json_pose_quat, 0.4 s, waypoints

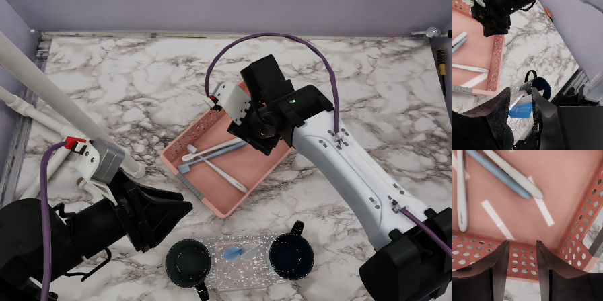R 416 -64 102, 25 31 -92, 89 -44 9, 31. L 237 76 286, 60 -76 -26, -53 -62 57, 24. Camera 148 0 756, 34 1 -94, 2 -100 0
{"right": {"position": [0.416, -0.064, 0.102], "rotation": [0.068, -0.826, -0.525, -0.192], "gripper": 0.031}, "left": {"position": [0.237, 0.076, 0.286], "rotation": [0.423, 0.786, -0.104, 0.439], "gripper": 0.024}}

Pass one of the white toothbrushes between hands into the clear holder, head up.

{"right": {"position": [0.436, -0.054, 0.070], "rotation": [0.128, -0.621, -0.755, -0.166]}, "left": {"position": [0.237, 0.076, 0.287]}}
